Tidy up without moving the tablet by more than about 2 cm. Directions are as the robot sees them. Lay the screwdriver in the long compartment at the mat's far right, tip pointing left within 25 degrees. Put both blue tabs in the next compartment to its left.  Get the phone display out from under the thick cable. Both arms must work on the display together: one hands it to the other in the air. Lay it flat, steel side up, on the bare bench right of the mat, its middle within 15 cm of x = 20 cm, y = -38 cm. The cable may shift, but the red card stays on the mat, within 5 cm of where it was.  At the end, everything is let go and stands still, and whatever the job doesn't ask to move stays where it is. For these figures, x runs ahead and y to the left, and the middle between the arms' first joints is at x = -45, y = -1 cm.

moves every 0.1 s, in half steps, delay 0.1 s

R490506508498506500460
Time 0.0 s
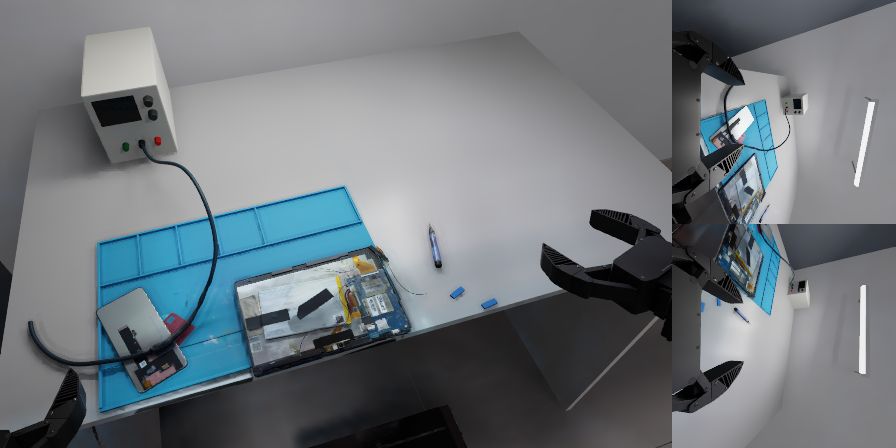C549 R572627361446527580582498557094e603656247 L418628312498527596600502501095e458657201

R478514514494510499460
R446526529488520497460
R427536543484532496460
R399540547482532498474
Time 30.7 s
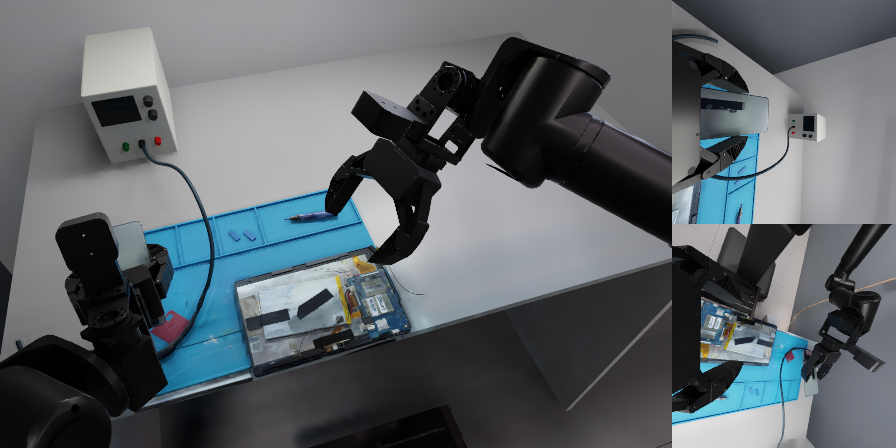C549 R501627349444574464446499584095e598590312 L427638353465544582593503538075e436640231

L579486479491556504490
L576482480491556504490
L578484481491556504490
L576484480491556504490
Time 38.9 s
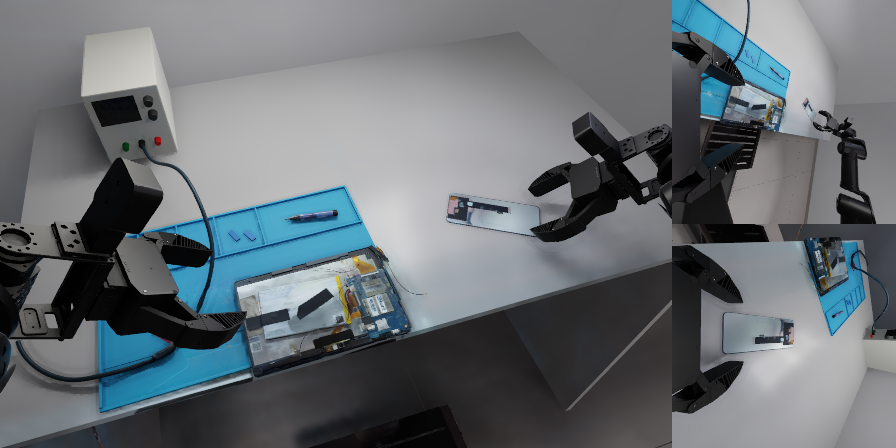C549 R581663397435574514522500598095e619603302 L472621330564566540554500416094e410602232

R530410495
R538410494
R539422492
R530448495
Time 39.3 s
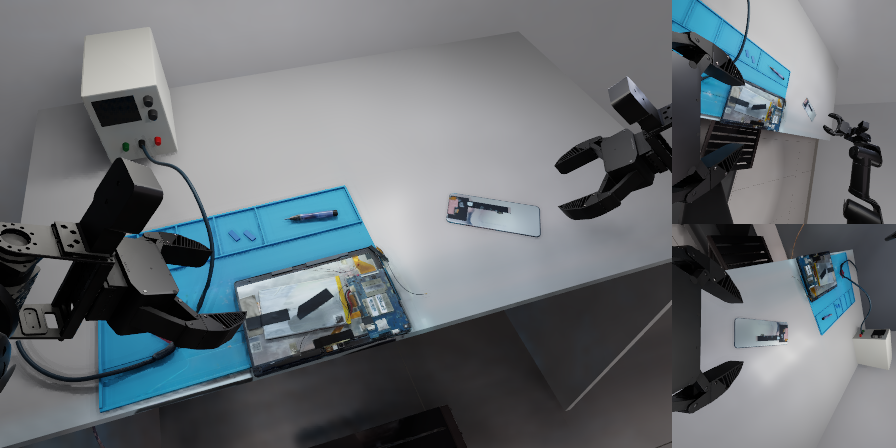C549 R588647395435574514522500598095e626597300 L472621330564566540554500416094e410602232

R519464498
R509484498
R504494499
hold
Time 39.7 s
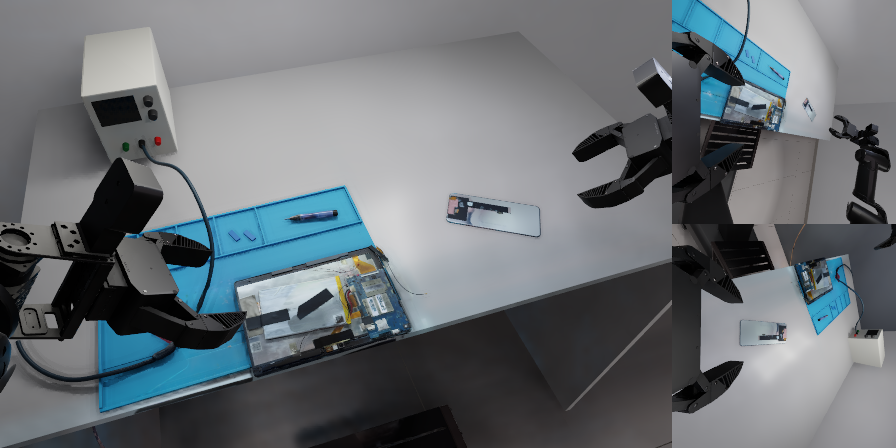C549 R591641395434574514522500598095e629595299 L472621330564566540554500416094e410602232

hold
hold
hold
hold
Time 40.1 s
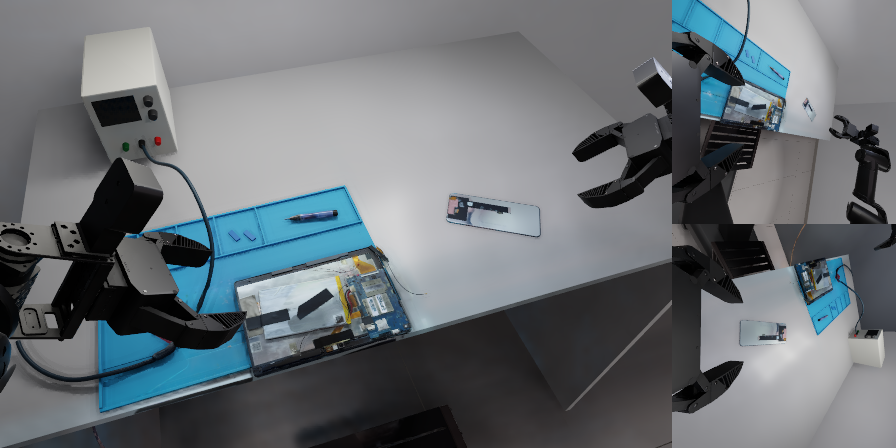C549 R591641395435574514521500598095e629594299 L472621330564566540554500416094e410602232

hold
hold
hold
hold
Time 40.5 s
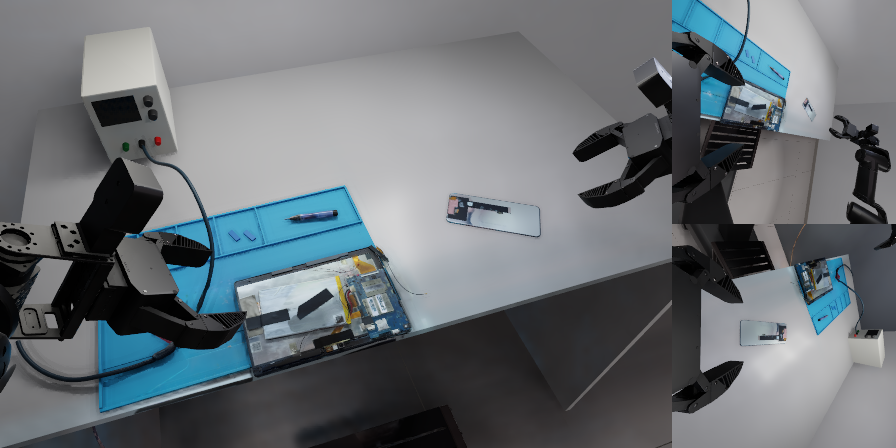C549 R591641395435574515522500598095e629594299 L472621330564566540554500416094e410602232

hold
hold
hold
hold
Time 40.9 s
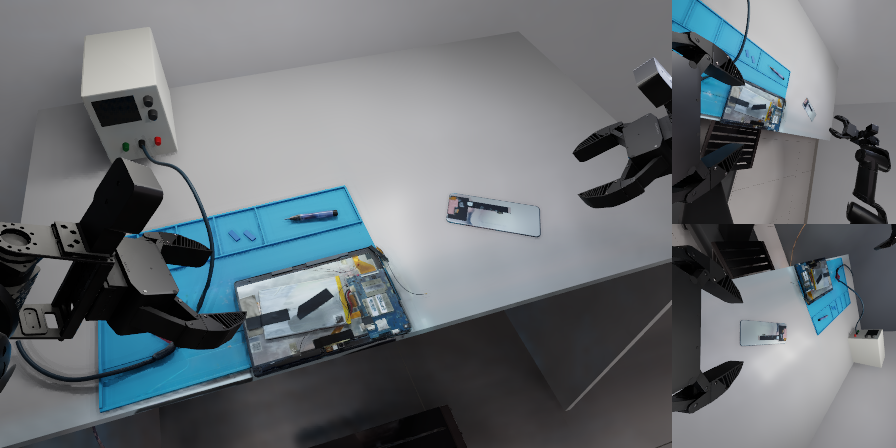C549 R591641395435574515522500598095e629594299 L472621330564566540554500416094e410602232

done
